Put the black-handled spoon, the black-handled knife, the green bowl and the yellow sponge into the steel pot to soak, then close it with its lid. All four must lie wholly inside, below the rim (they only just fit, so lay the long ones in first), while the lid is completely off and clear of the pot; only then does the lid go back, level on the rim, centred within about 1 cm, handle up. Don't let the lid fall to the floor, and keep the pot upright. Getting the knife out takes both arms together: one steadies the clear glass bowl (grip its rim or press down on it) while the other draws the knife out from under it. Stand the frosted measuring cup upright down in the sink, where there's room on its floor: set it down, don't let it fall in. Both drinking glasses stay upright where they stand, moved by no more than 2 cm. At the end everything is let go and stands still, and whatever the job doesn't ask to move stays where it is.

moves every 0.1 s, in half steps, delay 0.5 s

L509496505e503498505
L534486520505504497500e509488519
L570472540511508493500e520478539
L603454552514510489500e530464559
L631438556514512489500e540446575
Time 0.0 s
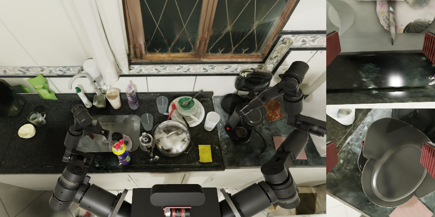C560 R611726384498595530576482562087e658703350 L392787362501600499600499499087e365758325

L653424552516514488500e548430583
L665412541518514489500e556414586
L667402527516512488500e559400582
L662400509514510489500e561386577
L656400495513506491500e562374566
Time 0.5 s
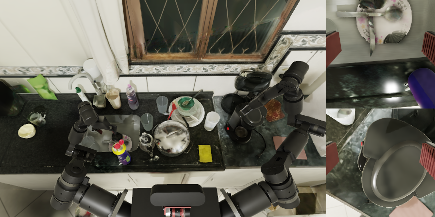C560 R611726384498595530576482562087e658703350 L417777372509599508599491492087e373748336

L641406482512502495500e559366553
L621414473509500497500e555362539
L603422470507496496500e547366524
L584432471507490498500e541372510
L567442472505488497500e535382500
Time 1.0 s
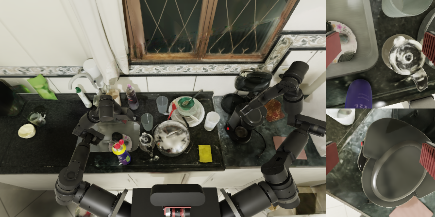C560 R611726384498595530576482562087e658703350 L456755375519596519597484484087e386726353

L553450476505488497500e527398493
L539460482503488497500e520416489
L524472488502490499500e514440489
L512482495500494500500e509464492
L505492497e501486496
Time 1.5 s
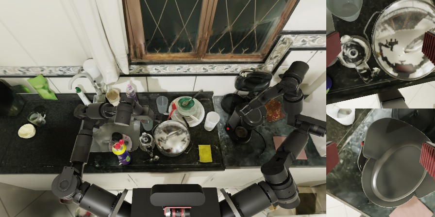C560 R611726384498595530576482562087e658703350 L482737367520595526598482490087e398695360

hold
hold
hold
hold
hold
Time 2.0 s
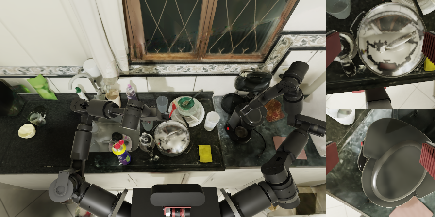C560 R611726384498595530576482562087e658703350 L488731365519594529598481497087e402680358

hold
L505506504498498499500e502500501
L524522511492492498500e511500499
L545544524486484498500e523500499
L561564541482478499500e534500498
L570578560480472496500e543500496
L567584583485468493500e545502497
L562586606490464493500e547504495
L549580623496462493500e550506494
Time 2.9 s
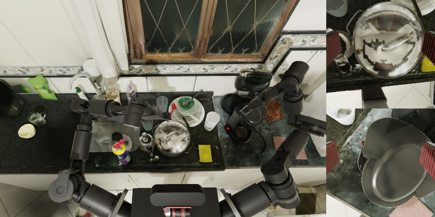C560 R611726384498595530576482562087e658703350 L493735368519595525598479505087e404679358

L534566629502464492500e546506493
L521550619506470493500e538506492
L510534599508478494500e531504495
L504518562506488495500e516502496
L501508525e509502498
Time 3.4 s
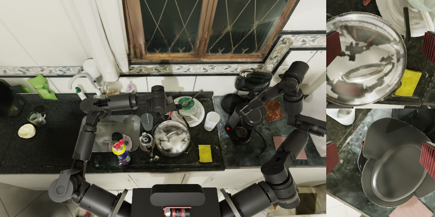C560 R611726384498595530576482562087e658703350 L509755391519596519590475535087e414680357

L501502504
hold
hold
hold
R495502503e498502501
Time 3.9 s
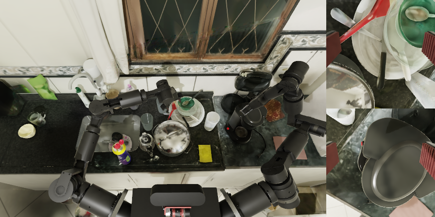C560 R611726384498595530576482562087e658703350 L512763412520594526581469549087e421681356

R479510508499504504500e493506504
R457522517495508509500e486510506
R437534523495508511500e478516510
R419544528494510513500e469520514
R403552530492514512500e461520518
R393560529492514512500e455518518
R384566526495514511500e451518519
R377572522495514509500e447516517
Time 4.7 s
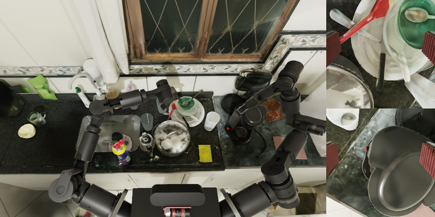C560 R603730387495596529580486559087e655704352 L512764411520594526582469549087e421681356

R374576517496512507500e442512518
R382578511498512506500e445508517
R386578505501512504500e444504514
R398576501504508501500e446500513
R404572499504506499500e446496513
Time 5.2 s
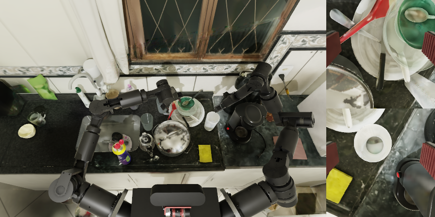C560 R575746394488596525588499547087e645709356 L512764411520594526582469549087e421681356

R420564497506504500500e451494510
R432556496507502498500e458494508
R449546495507502498500e465494506
R463532497e476494503
R478520498502498499500e487496502
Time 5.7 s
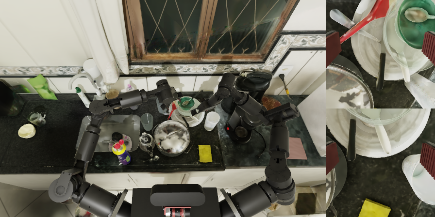C560 R547765396487595527593502537087e631710359 L512764411520594526582469549087e421681356

R492508500e496498501
hold
hold
hold
hold
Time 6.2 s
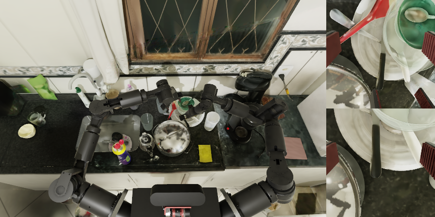C560 R535776395488594532594500535087e623709361 L512764411520594526582469549087e421681356

R500502500498500499460 L503510503500500500460
R499506502494500498460 L507520504499500502460
R498508501492500498460 L509522505499500502460
R498508501490500497470 L511524505500500500471
R498508501490498497490 L510524507500500500491
R498510501490498497500 L508526507
R497514503489500497500 L509526505
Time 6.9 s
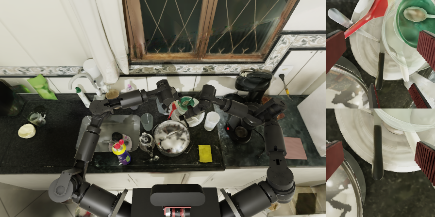C560 R534776396489595531594500535058e622709361 L513765412520594526582469549059e422682355

R497518503485500495500 L509526505
R497522503483500495500 L509524505
R495524503483500493500 L508524507
R496516501489502495500 L505516504
R496514501490502497500 L506514502
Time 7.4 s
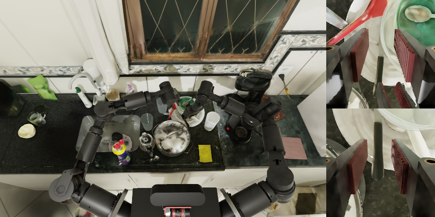C560 R534779396492597522593500536028e618709361 L516771413520595526582470549030e426685355

R498516501489500497500 L505516504
R498516501489500497500 L505516504
R498516501490500497500 L505514504
R498514501492500498500 L503514503
R498514501494500498500 L503514503
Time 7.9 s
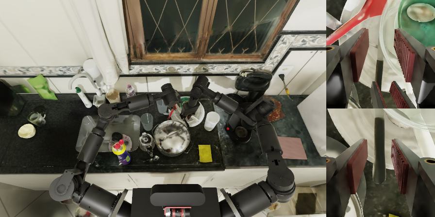C560 R533784397496599510593500536028e610710361 L518776415520595526582470549030e429688355

R498514499494500498500 L503510503
R500508500 L501506502
R500506500 L501508502
R500508500 L501510502
R500508500 L502510501
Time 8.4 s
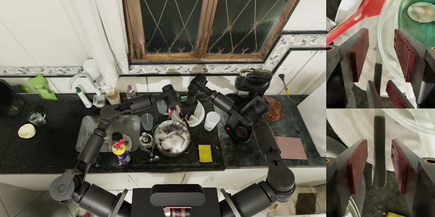C560 R533788398499600502593501536028e605711361 L519779416520595526582470549030e431690354

R500508500 L502508501
R500508500 L501508502
R500506500 L501506502
R500504500 L502504501
L502504501
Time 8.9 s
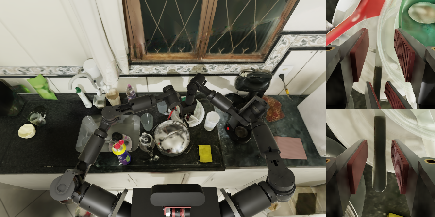C560 R532789398499600501593501536028e603711361 L519782416520595526582470549030e432692354

L502506501
L501506502
L499504502
L500504500
L502506501
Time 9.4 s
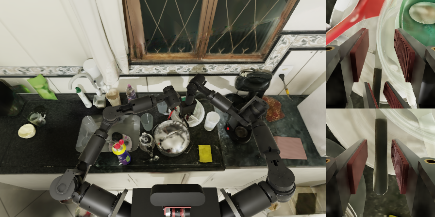C560 R532790398499600501593501536028e603711361 L520783417520595526582470549030e432693354

L501506502
L499504502
L499504502
L502506501
L502506501
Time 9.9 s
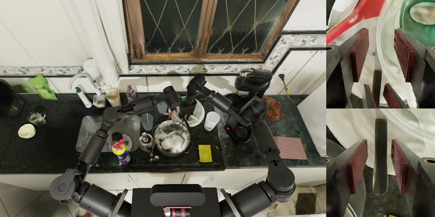C560 R532790398499600501593501536028e603711361 L520784417520595526582470549030e433693353

R500500500500500500472 L500504500502500501475
R500500500500500500472 L500502500502500501475
R500500500500500500483 L499500502500500500486
R500500500500500500486
R500500500500500500486
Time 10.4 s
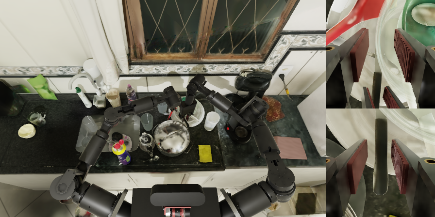C560 R532790398499600501593501536028e603711361 L520785418519595526582470549030e434694353

R500500500500500500486
hold
hold
hold
hold
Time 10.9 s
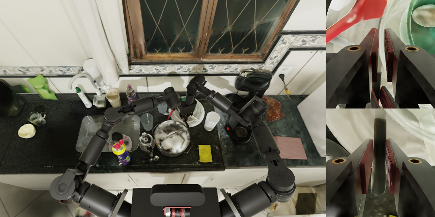C560 R532790398499600501593501536014e603711361 L520786417520594526582469549007e434694353

R501498498499500498490
R502498499495498496490
R506496495495496496490
R509494490497496497490
R514494488498494499490
R519496485498492499490
R522494484498492499490
R520494481498492499490
R520494481501492498490
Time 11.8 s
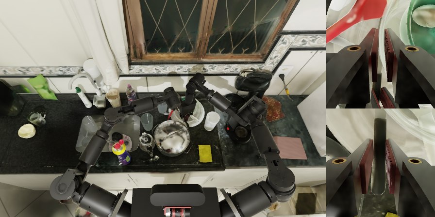C560 R533790397501600498592500539014e603711361 L520786417520594526582469549007e434694353

R520494481501494498490
R519494479500494500490
R519494479500494500490
R519494479
R520494477500496500490
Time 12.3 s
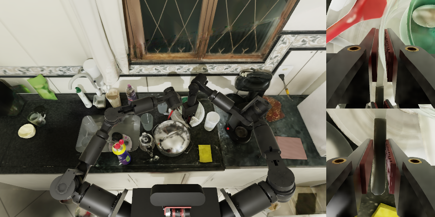C560 R538788392501600498589500546014e608711361 L520786417520594526582469549007e434694353

R518494476
R517494478502498501490
R515492477
R516492475
R516494475502498501490
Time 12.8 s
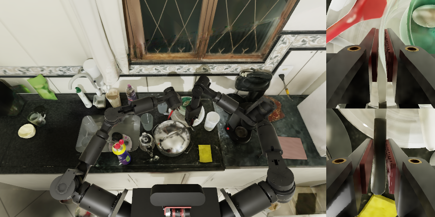C560 R542787387501600498587500550014e614711361 L520786417520594526582469549007e434694353

R515494477
R515494477
R515492477
R515488479502498501490
R511484483
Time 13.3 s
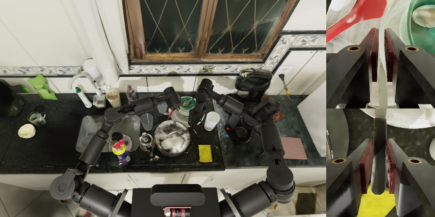C560 R546786381501600499586499551014e620711361 L520786417520594526582469549007e434694353

R507478490502498501490
R504472495503496503490
R501470498
R499470502502498501490
R499476502 L500500500500500500522
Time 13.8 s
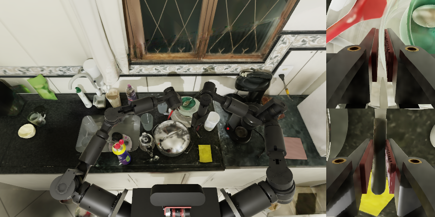C560 R549783375501600500586499552014e625710360 L520786417520594526582469549007e434694353

R499482502502498501490 L500500500500500500522
R500486500 L500500500500500500517
R500486500
R499486502 L497490497
R500486500502498501490 L495480494
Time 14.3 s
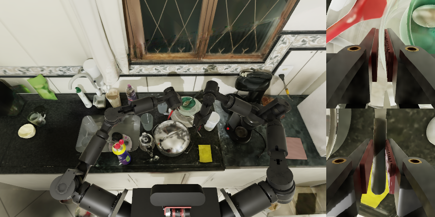C560 R550777374500600501585500553014e626708360 L520786417520594526582469549010e434694353

R500486500 L496474493
R499486502 L495474494
R499486502500498500490 L495474494
R500486500 L495474494
R500490500 L497484495
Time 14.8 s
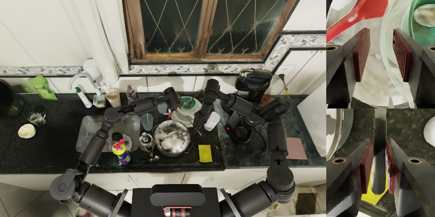C560 R550774374499600502584500554014e626706361 L520785416519595526582470549027e433693353

R499492502 L497486495500500500518
R501492502502498501490 L497484497500500500518
R500490500 L497482497500500500513
R500490500 L497484497
R500492500 L499486496
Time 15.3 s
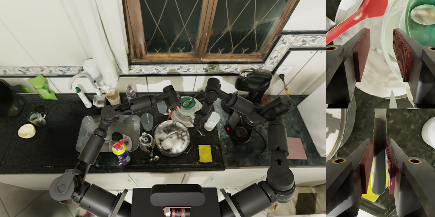C560 R550771374499600503583499555014e626704361 L519779415519595526582470549029e431690354

R500492500 L499486496
R499494502 L499488498
R499494502 L499488498
R500494500 L497490497
R500494500 L499490498
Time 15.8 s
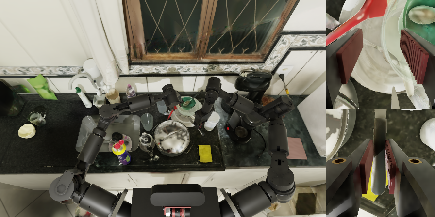C560 R550769374498600503583499556014e626703361 L518776414519595527582470549044e429688354

R502494501 L499492498
R500496500500498500490 L499492498
R499496502 L499494498
L501494498
R500496500 L501496498
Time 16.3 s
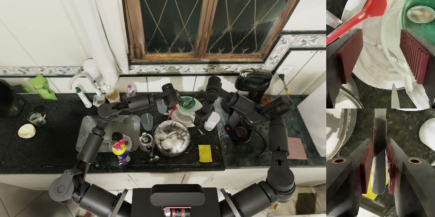C560 R550768374498600504583499556014e626703361 L517773414519595527582470549044e429686354

L498496499
R500496500 L498494499
R500496500 L501494498
R500496500 L501494498
L499496498
